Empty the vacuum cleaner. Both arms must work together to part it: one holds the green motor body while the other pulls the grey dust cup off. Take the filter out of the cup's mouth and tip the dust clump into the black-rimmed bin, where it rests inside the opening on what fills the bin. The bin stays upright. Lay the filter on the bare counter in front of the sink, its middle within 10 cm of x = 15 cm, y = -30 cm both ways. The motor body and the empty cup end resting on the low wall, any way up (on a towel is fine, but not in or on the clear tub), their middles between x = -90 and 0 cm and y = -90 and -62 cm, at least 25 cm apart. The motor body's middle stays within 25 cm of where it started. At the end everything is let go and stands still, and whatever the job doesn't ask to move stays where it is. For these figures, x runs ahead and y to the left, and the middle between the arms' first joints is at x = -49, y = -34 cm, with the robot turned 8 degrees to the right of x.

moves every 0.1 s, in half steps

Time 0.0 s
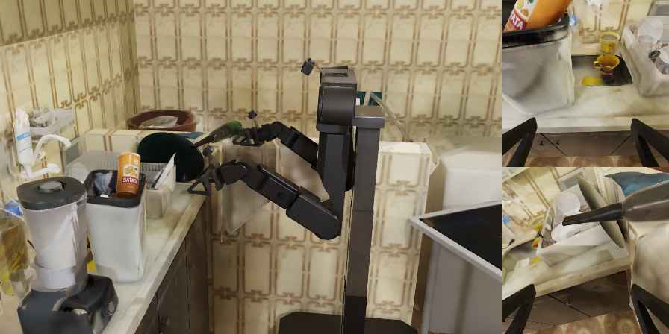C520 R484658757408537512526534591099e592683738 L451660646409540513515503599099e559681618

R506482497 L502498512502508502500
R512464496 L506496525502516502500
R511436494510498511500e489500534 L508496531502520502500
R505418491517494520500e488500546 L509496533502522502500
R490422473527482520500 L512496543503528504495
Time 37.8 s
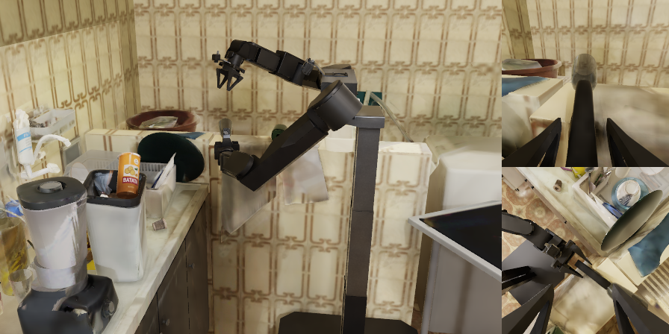C520 R470607774463588470437500577060e554591824 L474665779494491599600499506047e496648659

L500500498500500500508
L496504499
hold
hold
L501498480
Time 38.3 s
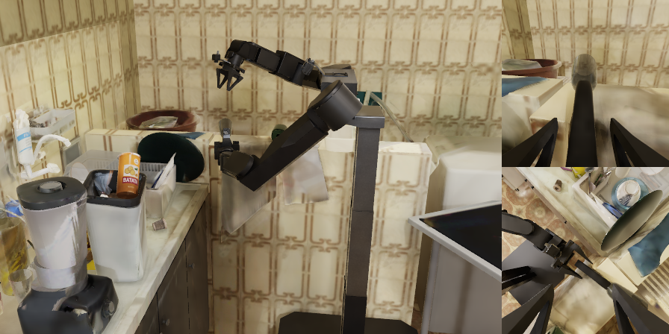C520 R470607774463588470437500577060e554591824 L474665779494491599600499506055e496649658

L501498462
L505488435
L502490415
L505470408
L509454410
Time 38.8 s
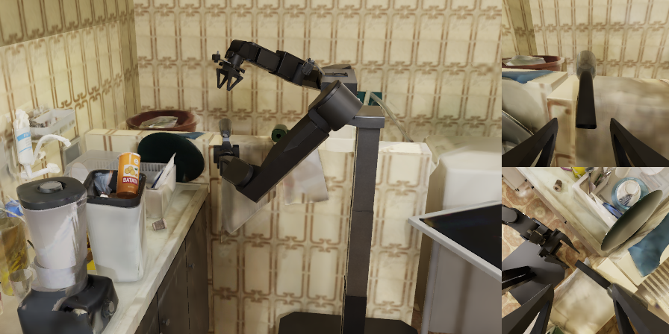C520 R470607774463588470437500577060e554591824 L474663764494494600600500506055e495652643

L512450428506502501500
L512458444506502501500
L510476472
L508486487
L505494493
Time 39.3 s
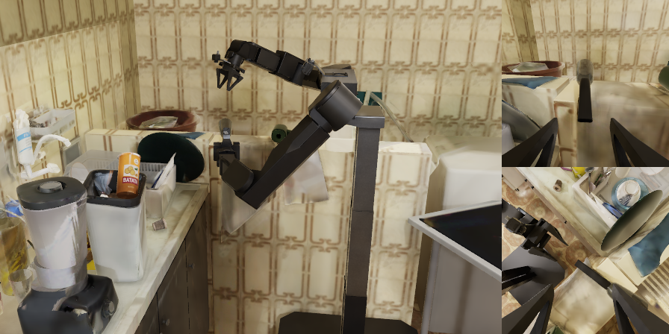C520 R470607774463588470437500577060e554591824 L475658755495492600600501505055e495652633

L505494493
L505494493
L503494493
L501498494
L497500494
hold
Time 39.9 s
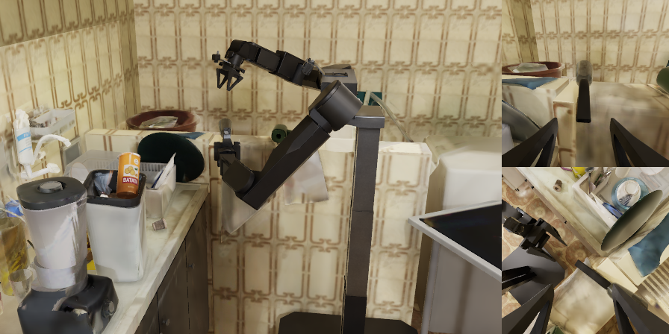C520 R470607774463588470437500577060e554591824 L475657755495491599600501505055e496652632

hold
hold
hold
hold
hold
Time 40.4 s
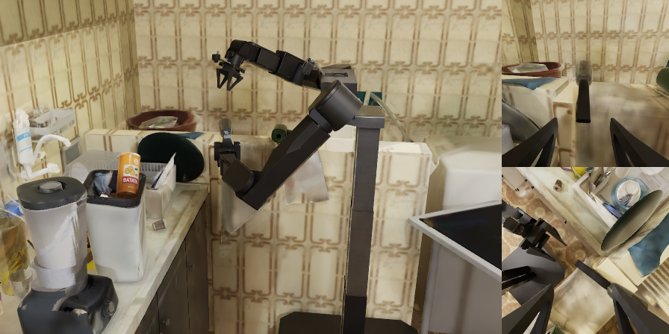C520 R470607774463588470437500577060e554591824 L475657755495491599600500505055e496652632

hold
hold
hold
hold
hold
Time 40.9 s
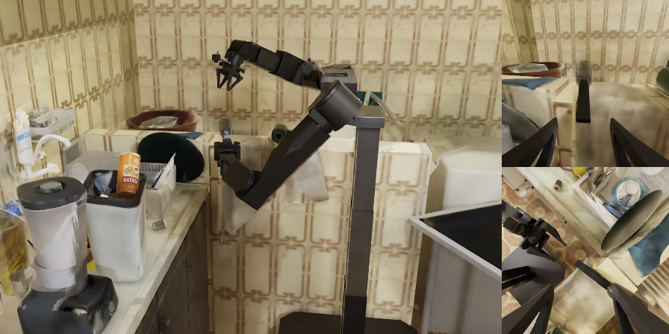C520 R470607774463588470437500577060e554591824 L475657755495491599600500505055e496652632

hold
hold
hold
hold
hold
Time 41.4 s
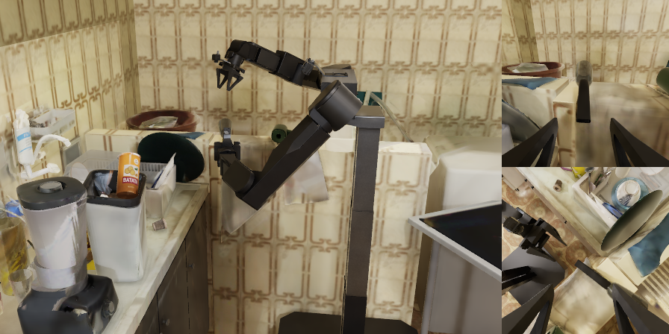C520 R470607774463588470437500577060e554591824 L475657754495491599600500505055e496652632

done
